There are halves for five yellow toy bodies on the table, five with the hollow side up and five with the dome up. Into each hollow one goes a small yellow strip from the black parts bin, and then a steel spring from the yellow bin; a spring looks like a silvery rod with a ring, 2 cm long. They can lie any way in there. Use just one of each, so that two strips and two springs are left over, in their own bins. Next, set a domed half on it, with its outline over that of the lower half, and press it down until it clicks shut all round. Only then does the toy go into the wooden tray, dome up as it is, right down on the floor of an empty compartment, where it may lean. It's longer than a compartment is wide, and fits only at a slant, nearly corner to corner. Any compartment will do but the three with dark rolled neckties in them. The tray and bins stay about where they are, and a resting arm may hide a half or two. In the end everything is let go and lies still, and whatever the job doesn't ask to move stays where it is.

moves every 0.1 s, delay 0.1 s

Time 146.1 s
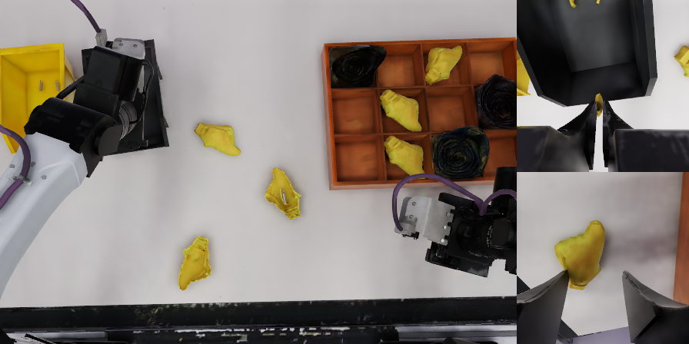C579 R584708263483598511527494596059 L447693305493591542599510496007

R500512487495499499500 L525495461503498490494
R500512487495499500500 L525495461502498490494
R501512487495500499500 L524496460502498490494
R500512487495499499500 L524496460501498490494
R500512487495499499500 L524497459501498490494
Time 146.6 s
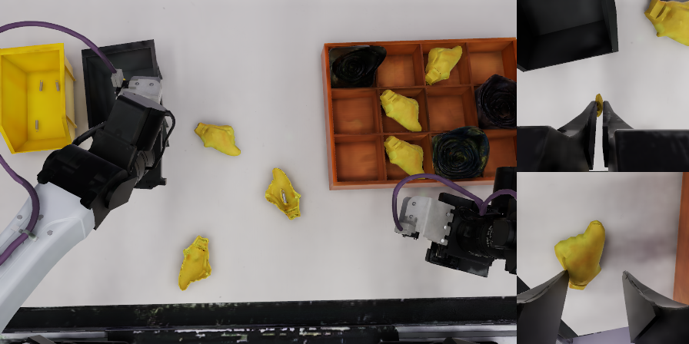C579 R584708263483598511527494596059 L456693291500591542600502495007

R500512487495499499500 L523497459500498490494
R500512487495500500500 L522499459500497490494
R501512487495500500500 L522499459499497491494
R500512487495499499500 L521500458499497491494
R500512487495499499500 L521502458498496493494
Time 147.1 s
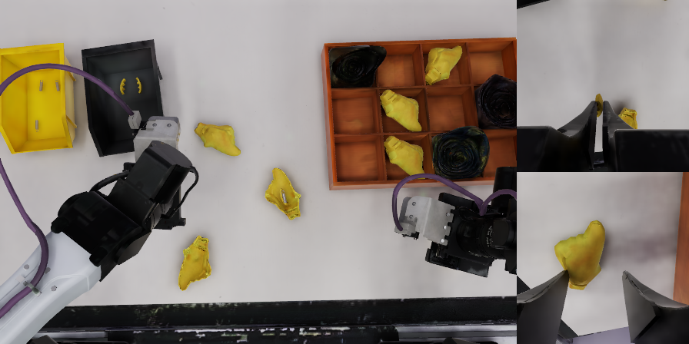C579 R584708263483598511527494596059 L464693277508591541600494494007

R500512487495499499500 L517504457496496494494
R500512487495500500500 L510503470497495496494
R501508490497500499500 L504506473496495499494
R501505493499500499500 L501509474496495501494
R501503496500500499500 L500511472496496502494
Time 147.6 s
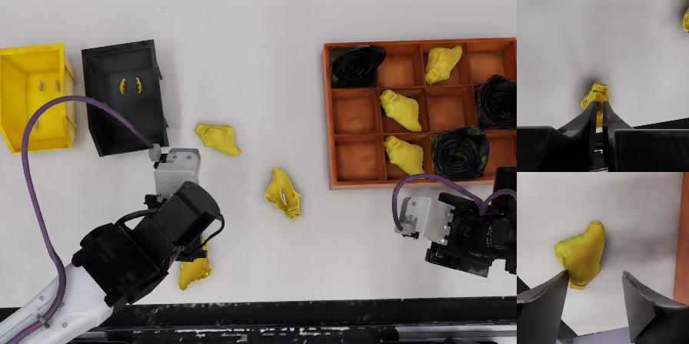C579 R584708263483598511527494596059 L474694265514591539599487495007

R501502496 L497510476496497503494
R501503495 L493512482496497504494
R501503495 L490513487497496505494
R501503494 L490516487496497506494
R501504494 L489517487496498507494
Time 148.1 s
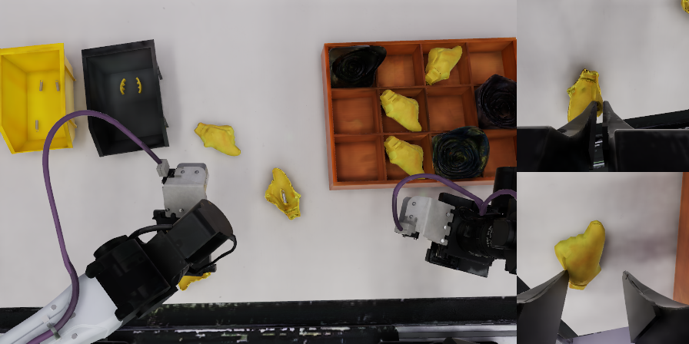C579 R584708263483598511527494596059 L477696260514592536599486497007

R501504493 L489516488497498507494
R501504493500500498500 L489515488497498507494
R502504492 L489514488497499507494
R502504492 L489513489497499506494
R502504492 L489510491498499505494
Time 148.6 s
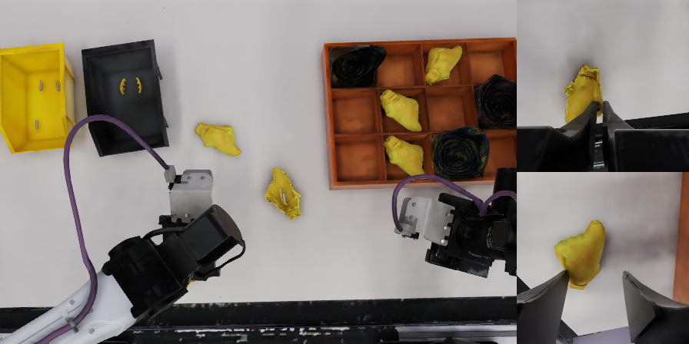C579 R584708263484598511527493596059 L477700257510594532599490497007

R502505492 L489508492499498505494
R502505492 L489507493499499504494
R502505493 L489506493499499504494
R501504494 L489506493499499504495
R501501497 L489506494499499504494
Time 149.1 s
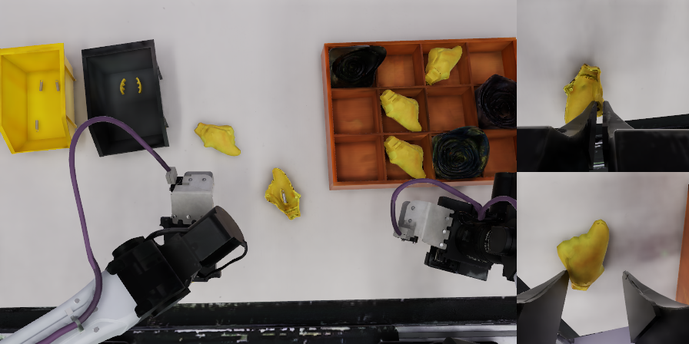C579 R585709262485598512527493596059 L477701257509594532600491498007

L490504494499499504495
L493502496
L496499498
L498499499
hold
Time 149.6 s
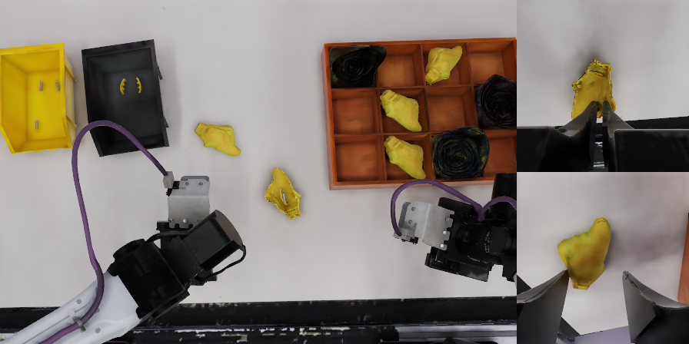C579 R585709262486598512527493596059 L475703255506595530600494499007

hold
hold
hold
hold
hold
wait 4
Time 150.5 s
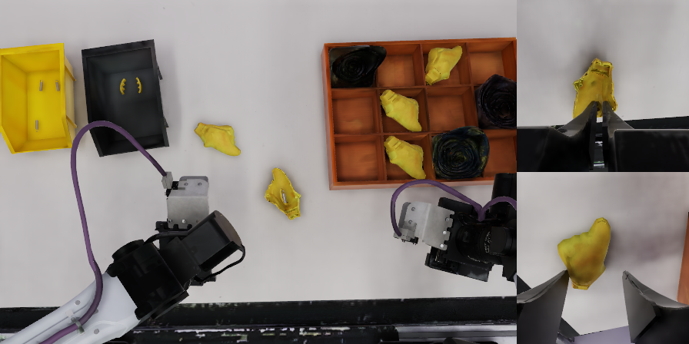C579 R585709261486598511527493596059 L474703255505595531600495499007

hold
R498506495496500502500 L499506499499500502495
R497512491492500503500 L498512497497501504495
R496516488489500503500 L497515497496501505495
R495516487489500504500 L496518497496500506495
R496510492493500502460 L496514497496500505514
R497507494496500502460 L498510498498500503508
R496507492496500502460 L499506499498500502506
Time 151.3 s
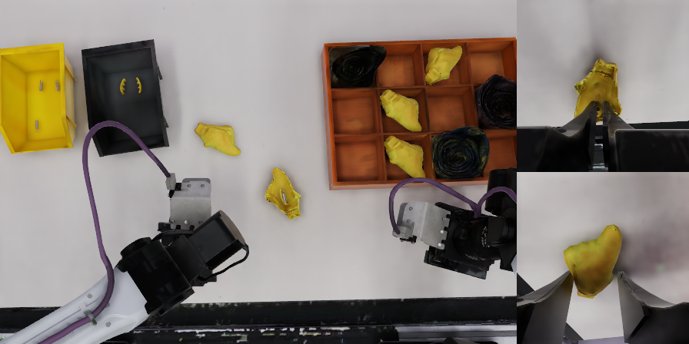C579 R585713260484599503527501596046 L473705254502596528600499499012

R496507491496500502460 L499506499
R496507491496500502460 L499506499
R496507491496500502460 L499506499
R496507491496500502490 L499505500
R496507491496500502490 L500503500
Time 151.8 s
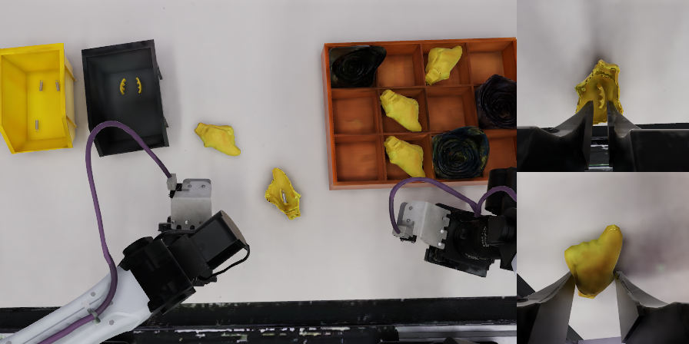C579 R585713260484599503527502596043 L473706254501596527600499499014

R496507491496500502490
R496507491496500502490 L503490502502500496500
R496507491496500502490 L506480504505500493500
R497496496500500501490 L502469511507500490500
R499486501504500499490 L498460517510499488500
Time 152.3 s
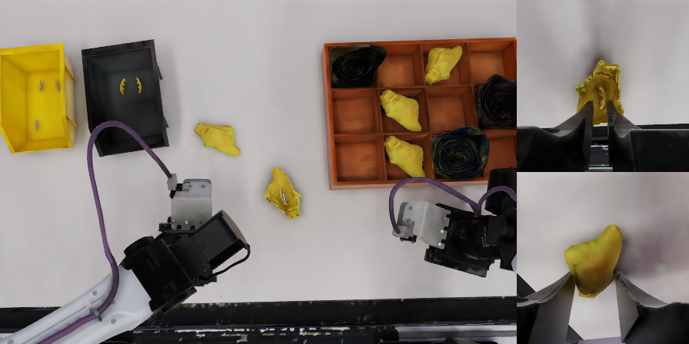C579 R585713260484599503527502596043 L473706254502596528600499499014

R496478503506500499490 L488461524510499490504
R495470507508501499490 L480467528509499494500
R488469511508503500490 L473477529507500498500
R482470513507504501490 L471483529506501501500
R474475514505506502490 L470485530505502502500
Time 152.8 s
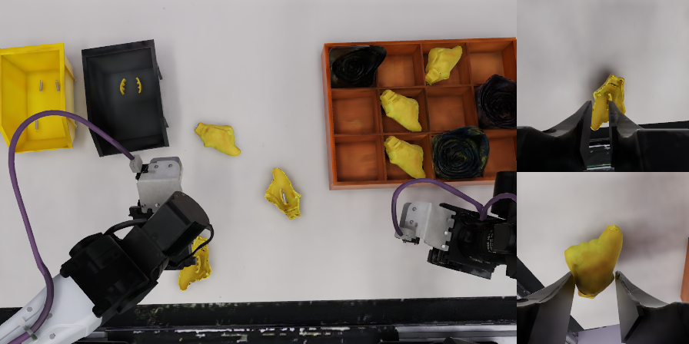C579 R584706261485598509527496596043 L467695263508592539599489504017

R471478513504508503490 L470486530506502502500
R470481514504510503490 L471486531506502502500
R469483515505511504490 L473484533507502502500
R469485515505512504490 L474483535508503501500
R468486516505512504490 L475481538510503501500
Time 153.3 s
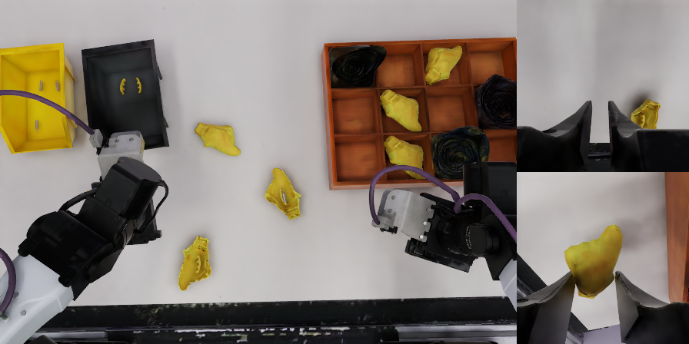C579 R573701263483598511531495595043 L453694272501592540600495508017

R467487518505513504490 L477479541511502500500
R467488520506513504490 L478477544513502500500
R467489522506513504490 L477478545512502501500
R468490523506513504490 L476479546511502502500
R468489525507513504490 L475480546509502503500
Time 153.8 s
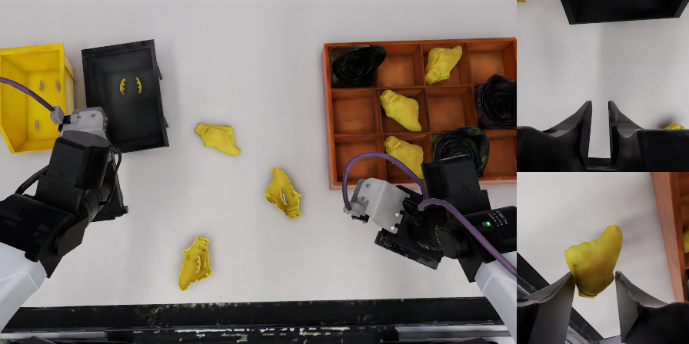C579 R561699265480597512540497592043 L440692282495590544599499511017

R468489526507513504490 L474480546508502504500
R467488525508513504490 L473479545508502504500
R466488526508513504490 L472479545508502504500
R466488525508513504490 L472480544507501504500
R465488526507513504490 L471480544507501504500
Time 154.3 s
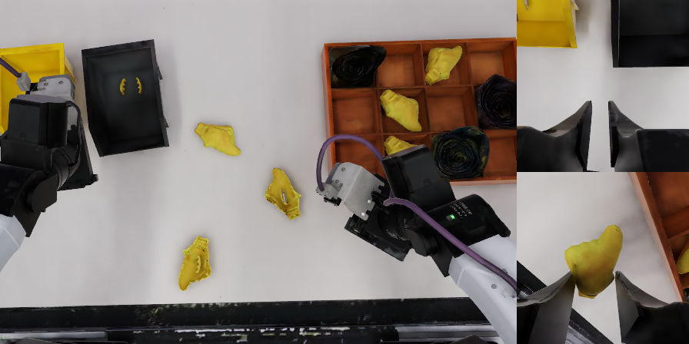C579 R550698268478597514549499587043 L427690293488589545599506515017

R465488526507513504490 L471480544507501504500
R464488526507513504490 L469480543507501504500
R464488525507513504490 L469480543506501504500
R464487525507513504490 L468480543506501504500
R463487525506513503490 L468484541504501505500
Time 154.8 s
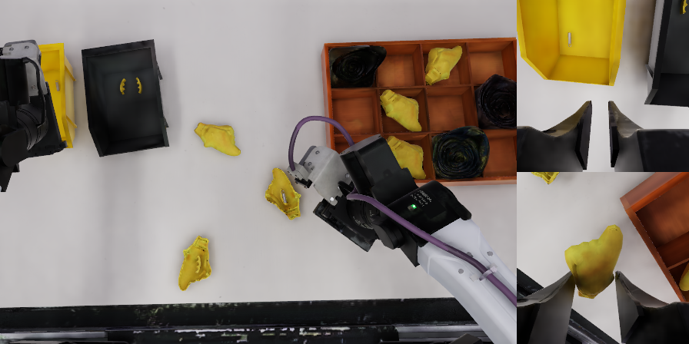C579 R538697272477596516558501581043 L414687305482587545598511518017

R463487525506513503490 L467489538502501505500
R462488524505513503490 L469498535499501504500
R463488522504512503490 L470506532496500504500
R464489521504512502490 L476517524493501503500
R464491519503512501490 L482525517492501502500
